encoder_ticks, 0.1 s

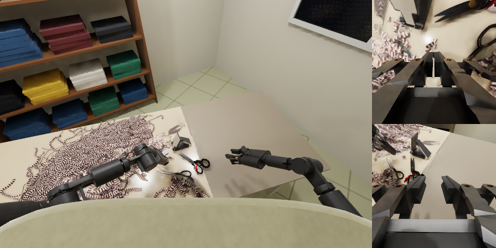R joints -90 64 77 -93 53 49 -40, 544 -224 176, 53 49 -69, 67 -74 -1, 31. L joints -110 -98 146 -53 -2 51 -2, 575 138 56, 34 -17 -93, -78 -60 -17, 3. Torso joints 337. Base. Camera 120 0 943, 64 2 -77, 0 -100 -2
1027,2775,2923,986,2655,2606,1591,31,795,938,3704,1445,2025,2629,2026,3,337,0,0,2048

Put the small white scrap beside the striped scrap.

1027,2775,2923,986,2655,2606,1591,32,798,940,3703,1473,2029,2590,2031,0,337,0,0,2048
